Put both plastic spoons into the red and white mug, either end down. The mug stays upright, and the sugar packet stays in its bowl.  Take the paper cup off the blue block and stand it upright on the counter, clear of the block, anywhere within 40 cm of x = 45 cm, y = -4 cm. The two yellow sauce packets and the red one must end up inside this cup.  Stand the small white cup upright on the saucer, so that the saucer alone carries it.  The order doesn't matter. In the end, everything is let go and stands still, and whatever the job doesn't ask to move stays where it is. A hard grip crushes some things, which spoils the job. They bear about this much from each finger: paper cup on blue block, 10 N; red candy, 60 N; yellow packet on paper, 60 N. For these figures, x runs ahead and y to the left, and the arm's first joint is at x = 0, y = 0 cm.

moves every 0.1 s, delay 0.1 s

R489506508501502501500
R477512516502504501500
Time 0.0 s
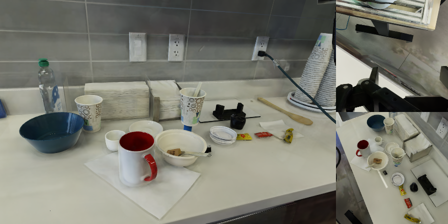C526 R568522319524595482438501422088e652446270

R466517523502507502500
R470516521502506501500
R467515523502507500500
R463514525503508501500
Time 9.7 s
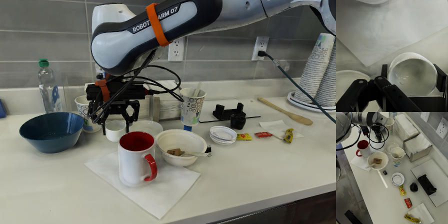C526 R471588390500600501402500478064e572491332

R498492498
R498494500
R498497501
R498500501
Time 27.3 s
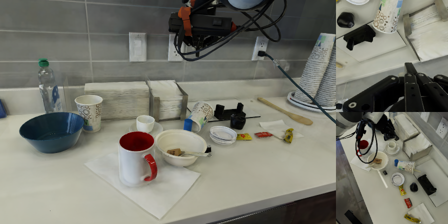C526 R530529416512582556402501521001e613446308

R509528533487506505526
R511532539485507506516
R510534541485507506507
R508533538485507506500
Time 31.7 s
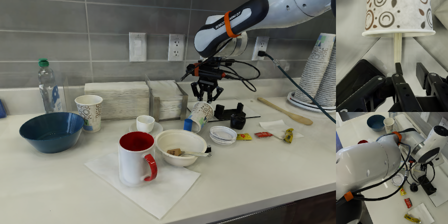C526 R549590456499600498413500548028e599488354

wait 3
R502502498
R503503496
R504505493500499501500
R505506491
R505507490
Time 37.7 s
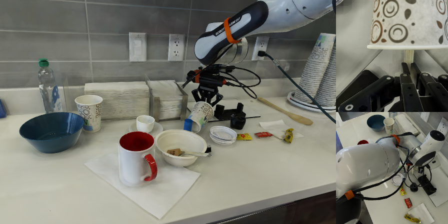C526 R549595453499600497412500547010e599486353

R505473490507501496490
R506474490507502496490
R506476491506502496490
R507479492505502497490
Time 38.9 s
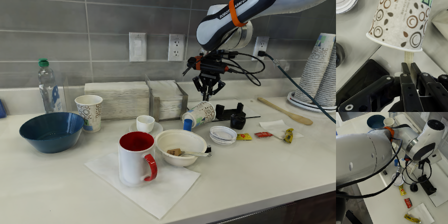C526 R549582452500600503412499548010e600478348

R512480505500501498490
R512477504498500499490
R512474502497500501490
R511472501496500502490
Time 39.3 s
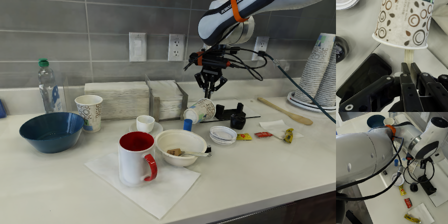C526 R552577454501600501413500549010e601477348

R508472499495500503490
R505478497496499503490
R502485497497499502490
R500492497
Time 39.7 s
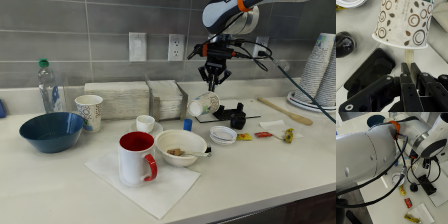C526 R554572454499600498413500549010e603477349

R499495497
R499497498
R500497498
R501497499
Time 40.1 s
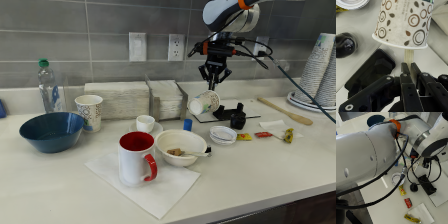C526 R553571454499600497413501549010e603477349

R501497499
R501497499
R501497499
R501498498
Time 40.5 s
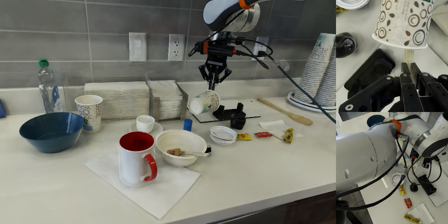C526 R553570454498600496413500549010e603477349

hold
hold
hold
R501501499
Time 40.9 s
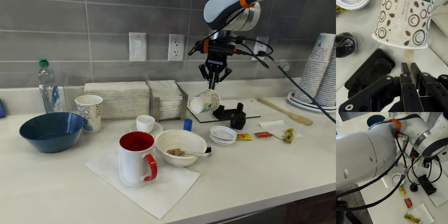C526 R553570454498600496413500548010e603476349

R501501499
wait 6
R506497494501501500490
R511495488501502500490
R516492483501503500490
R519490482502504500490
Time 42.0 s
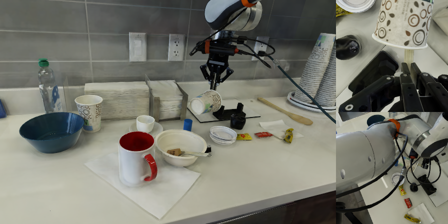C526 R555569450499600495413501549010e605473347

R523491480502506500490
R526493478503507500490
R529497475503508500490
R531500473503509500490
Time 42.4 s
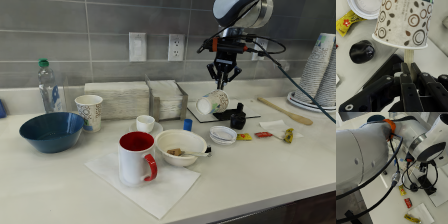C526 R562567444498600495414501552010e608466341

R532501471503510499490
R533501470504510499490
R533500470504510499490
R533500470505509499490
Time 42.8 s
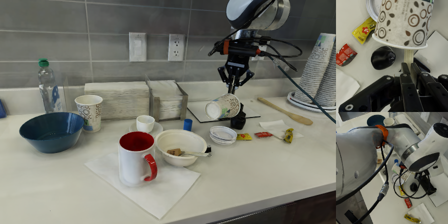C526 R571568435498600495418502558010e613458334

R533499470505509499490
R532499471505509498490
R531498471505510498490
R531498472505510498490
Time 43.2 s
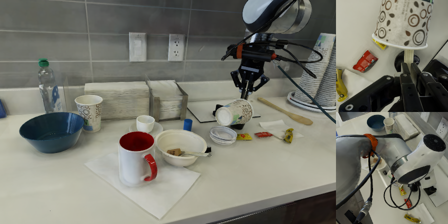C526 R580568425499600496423502563010e618452326

R530498472505509499490
R530498473505509499490
R529498474505509499490
R528499475505509499490
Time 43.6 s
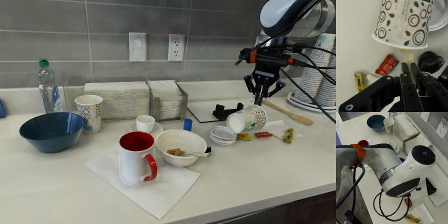C526 R589569415499600496428502569010e623447318

R524501477506508497490
R521504479508507496490
R515508483511505493490
R510512485513504491490
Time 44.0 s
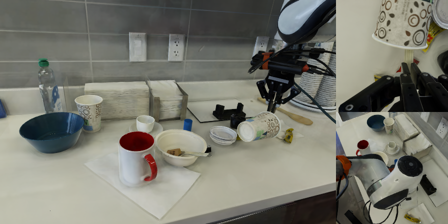C526 R595571408503600499431503572010e627445311

R503512488514503490490
R497511489514502490490
R491505493515502490490
R487500496515502490490
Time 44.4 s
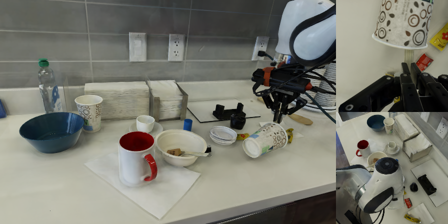C526 R598576401517598510432504573010e629443307

R484494499516501490490
R483490500516501489490
R483484500517501488490
R484479499517502486490
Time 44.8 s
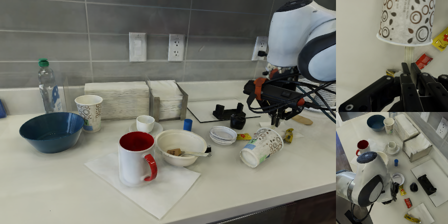C526 R595576399527594522432502573010e628443305

R483475499517502486490
R482473499518502485490
R486478503514502490490
R489484507510502494490
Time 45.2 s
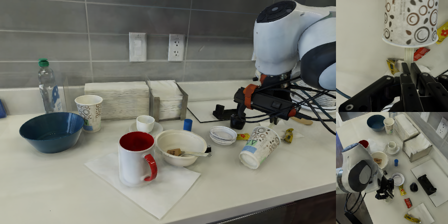C526 R591571395542583536432502573010e627443302

R492489511506501498490
R495491513504501499490
R494492513504501500490
R494492512503501500490
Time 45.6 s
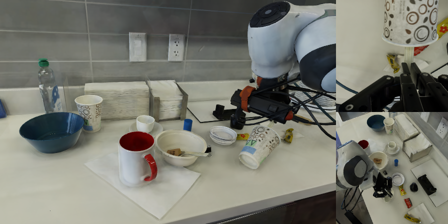C526 R591570395544582538432502574010e626442301

R494494510
R496498507
R497501503
R498504501
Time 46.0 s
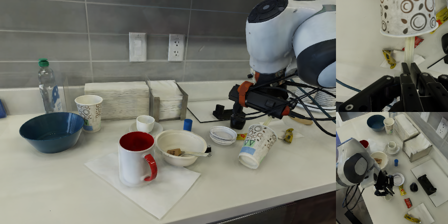C526 R590567397544581540433499574010e626443301

R499504500
R500504501
R500502501
hold
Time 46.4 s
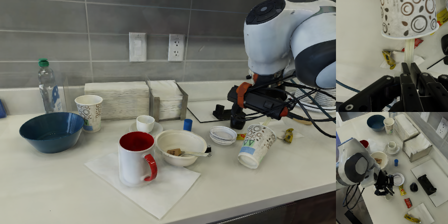C526 R589568397544581540433500574010e625443302

hold
hold
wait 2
R496495496503498498490
R493490493506496495490
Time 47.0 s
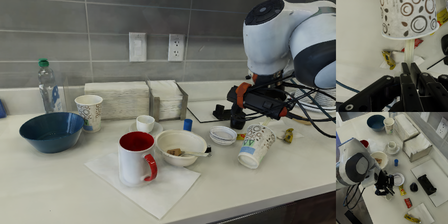C526 R589568398544580540433500574010e625443302

R489486489508495493490
R487484485509494492490
R486483483510494491490
R488482483510493491490
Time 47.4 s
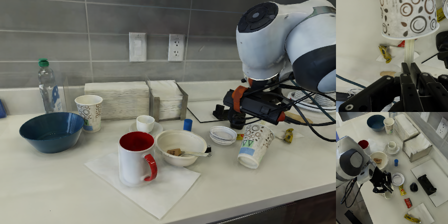C526 R586565396547574547429500571010e624443302

R489483483510494491490
R491484482510495491490
R492486482510497492490
R492488481510498492490
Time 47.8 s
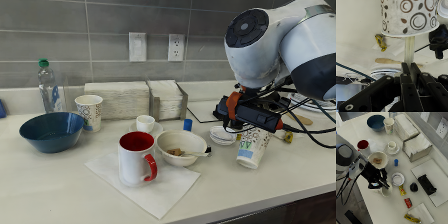C526 R581561392551564557425500567010e622443300

R492491481510499492490
R491494482510499491490
R491497483509500492490
R489498485508500492490
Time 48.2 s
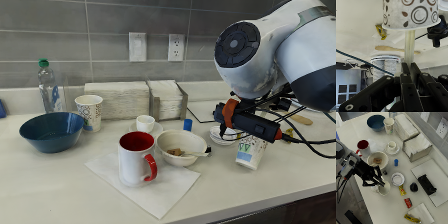C526 R578557387555553564425499566010e620443299

R489500487506500494490
R488501489504500496490
R490503490502500498490
R491503491
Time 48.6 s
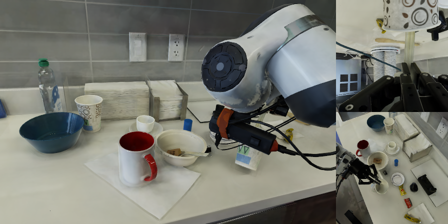C526 R575556383558546568424499565010e616444300

R494503493
R495504492
R496505491
R497505492
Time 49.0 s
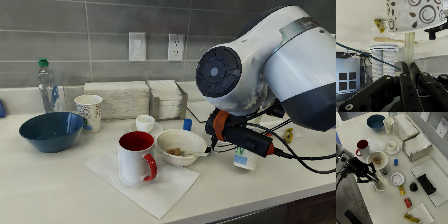C526 R573556382557545569424498565010e615444301

R497506491
R497507490
R497507491
R499506491
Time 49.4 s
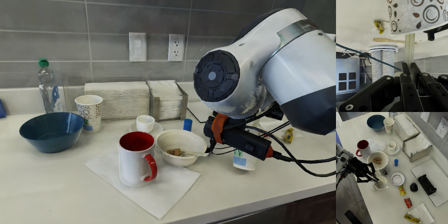C526 R572557381557545569423498564010e614445301

R500505493
R501504493
R501503494
R501503493
